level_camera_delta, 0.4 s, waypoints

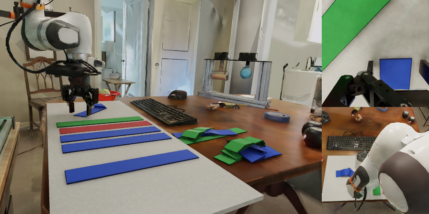R -290 215 793, 0 100 0, -96 0 28, 71. Camera 249, 1 22 98, 100 -5 0

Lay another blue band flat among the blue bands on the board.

R500504502500499500499
